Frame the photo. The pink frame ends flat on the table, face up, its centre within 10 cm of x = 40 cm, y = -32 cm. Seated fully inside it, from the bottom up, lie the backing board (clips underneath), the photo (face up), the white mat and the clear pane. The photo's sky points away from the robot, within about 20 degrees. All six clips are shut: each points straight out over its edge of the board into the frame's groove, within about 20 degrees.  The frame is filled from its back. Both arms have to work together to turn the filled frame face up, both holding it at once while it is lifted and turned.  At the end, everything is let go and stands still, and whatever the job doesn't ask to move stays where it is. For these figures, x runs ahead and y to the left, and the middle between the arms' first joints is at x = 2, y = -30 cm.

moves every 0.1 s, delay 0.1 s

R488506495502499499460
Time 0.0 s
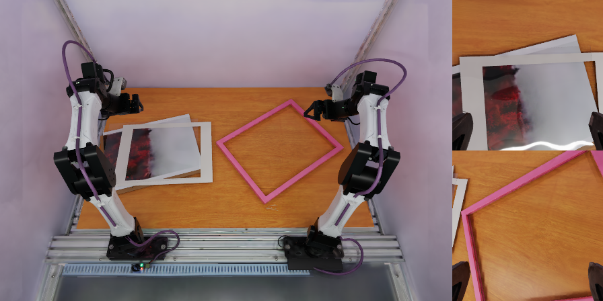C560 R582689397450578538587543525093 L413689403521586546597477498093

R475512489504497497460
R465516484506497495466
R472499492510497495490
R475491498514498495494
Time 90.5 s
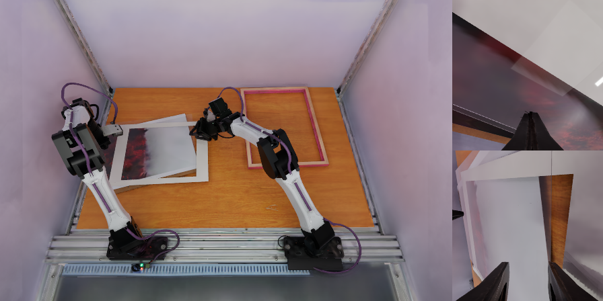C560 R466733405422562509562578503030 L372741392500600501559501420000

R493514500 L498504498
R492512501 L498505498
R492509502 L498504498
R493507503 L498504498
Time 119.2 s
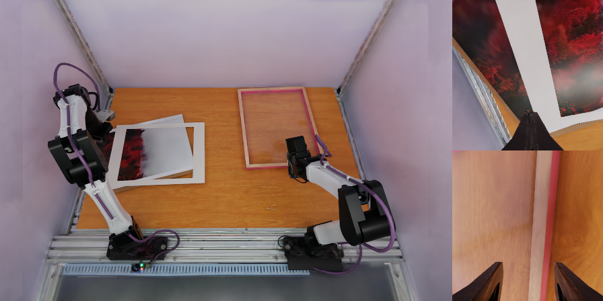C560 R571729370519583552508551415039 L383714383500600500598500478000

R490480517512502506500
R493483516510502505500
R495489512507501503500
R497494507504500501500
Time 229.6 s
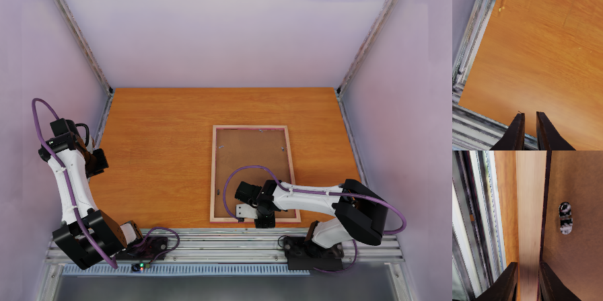C560 R532737313500600497500503600025 L398696344490597522591500541025

R509484505503500495500 L572517494495507499505
R515472507504501492500 L569517492495503499500
R515461509505501492500 L567518492494501499500
R526467518505513491500 L565519493494500500500
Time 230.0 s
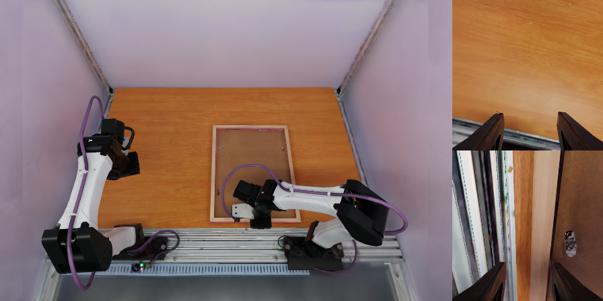C560 R527734311493600494500506600035 L422701344495598519597500524043

R539480525504526489500 L565520494493500500500
R552493531502538487500 L565523495492500501500
R555498534501544486500 L566522497493500500500
R556500531501545487500 L567519500495500500500
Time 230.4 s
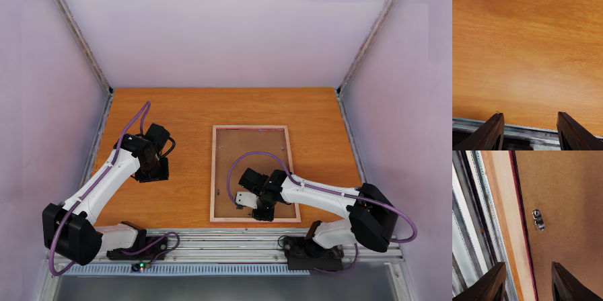C560 R531728318490599496522507597035 L444708341496599510599502513043

R556502527500544486500 L570515504498501498500
R556502526499544487500 L573512506499501497500
R555502525498545487500 L576513505498503496500
R555502525498545487500 L575516503496503496500
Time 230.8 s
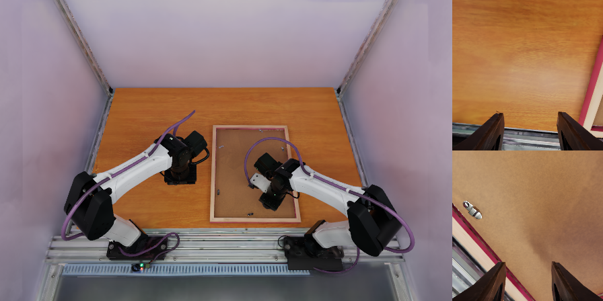C560 R541729328490599498562508578035 L466714341495600505600504506043

R553503523497545487500 L575520502496504496500
R552503524496545488500 L555537501497502496500
R550502525497545488500 L537552500498501496500
R549499528498545489500 L517541500499499497500
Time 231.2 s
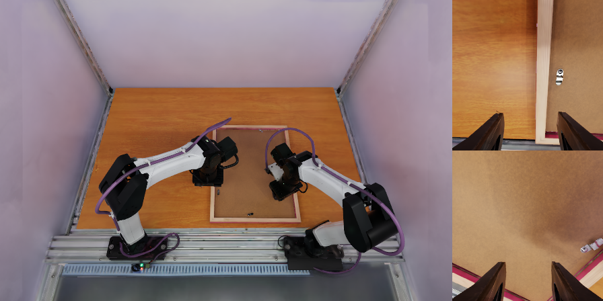C560 R552731336491600497590509544035 L486723341497600501600503499043

R547496530498545489500 L509525500
R538495521498533489500 L508508501500499497500
R529495511498520489500 L506502500
R521495501498510489500 L503502498
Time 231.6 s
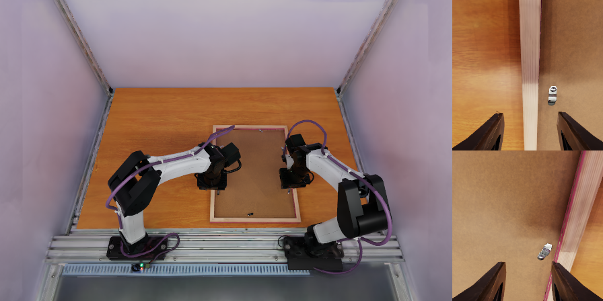C560 R560732345491600499599509507035 L488731342498600501600502500043

R520495498498506489500 L502502497
R520495498498504489500 L500502497
R520495498498503489500 L500502497
R520496497498502490500 L499502497
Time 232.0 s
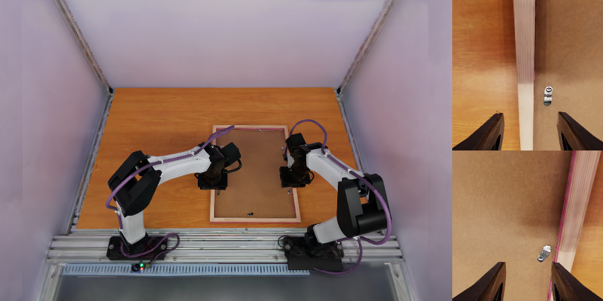C560 R560731345491600499600509502035 L489731342500600501600500500043

R519497496498502490500 L499502497
R517500494497501491500 L499501498
R513500496498500493500
R508500498499500495500
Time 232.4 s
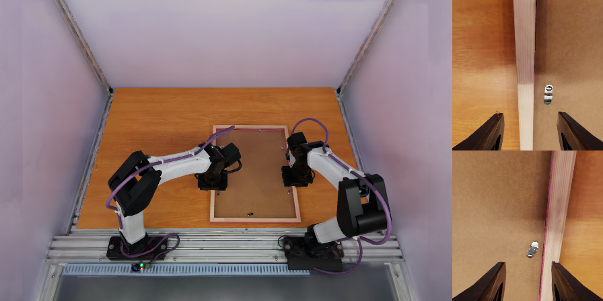C560 R563730345496600498600504500035 L489731342500600501600500501043

R505500500
hold
hold
R498501501
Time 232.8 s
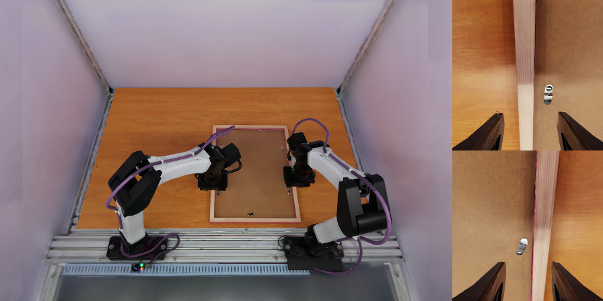C560 R565730344500600497600500500035 L489731342500600501600500501043

R498501501
R498500501
R498500501
R498500501
R498500501
hold
R499507502501500501509 L501507498
R500512504502499502509 L502512496
R501516504502499502506 L503516496
R502515501 L504514497
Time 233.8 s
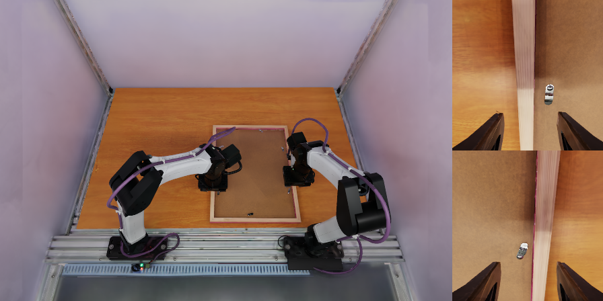C560 R565731346500600499600500499043 L489733340499600500600501500043

R502516497 L504512501
R501515495 L504510503502499498500
R500516494 L503511503502499498500
R500515493 L503510502
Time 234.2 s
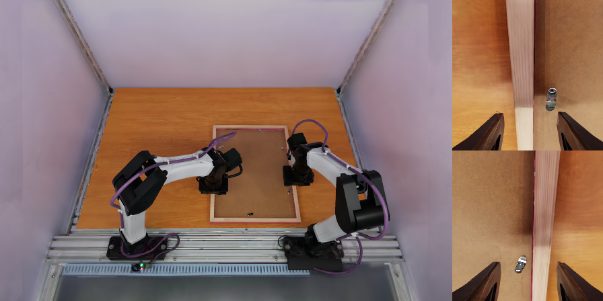C560 R565734347500600500600500499043 L489736340498600499600502500043

R500515494 L503510502
R500515494 L504510502
R501514493 L503509502
R501511492 L503507502
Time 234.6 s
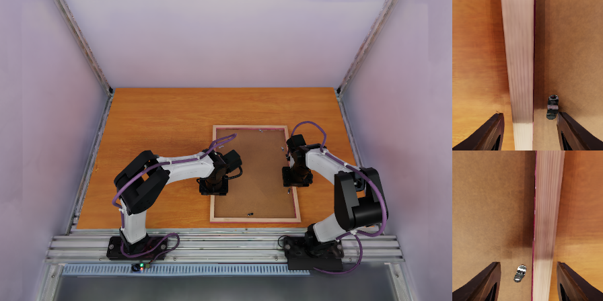C560 R565736348500600500600500499043 L489739339498600499600502500043

R501508492 L503504503
R501507493 L503502503
R501507492 L502502502
R501507492 L502502502
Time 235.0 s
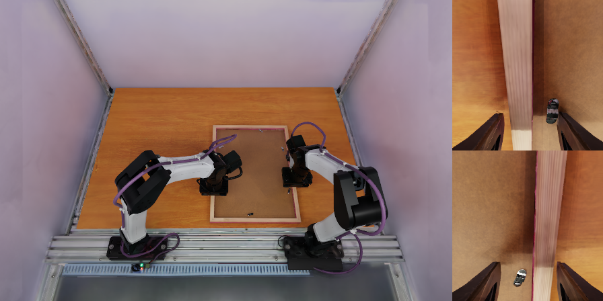C560 R565737348500600501600500499043 L490739340498600499600502500043

R501506492 L502502502
R500503496 L501502502
R499501498 L501502501
L500502501
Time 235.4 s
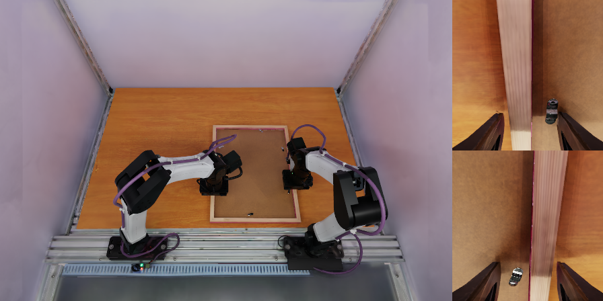C560 R566739346500600499600500500043 L490740340499600500600501500043

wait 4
R500502500
R500503500
R500503500
R500502500
